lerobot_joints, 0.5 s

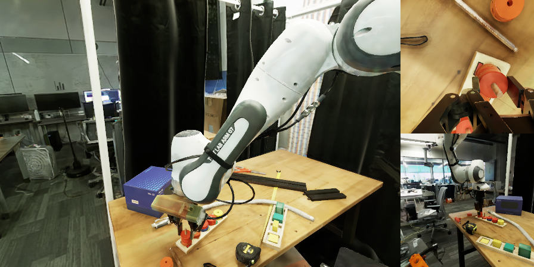R joints 7 20 8 -125 -6 150 84, 563 152 48, 8 2 -100, 91 42 8, 36. Camera 137 472 527, 70 -66 -27, -70 -72 -5
{"j1.pos": 6.9, "j2.pos": 20.4, "j3.pos": 8.1, "j4.pos": -125.3, "j5.pos": -6.2, "j6.pos": 150.3, "j7.pos": 84.4, "grip.pos": 43}

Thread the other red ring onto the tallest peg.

{"j1.pos": 7.1, "j2.pos": 20.4, "j3.pos": 7.9, "j4.pos": -125.4, "j5.pos": -6.2, "j6.pos": 150.5, "j7.pos": 84.5, "grip.pos": 61}
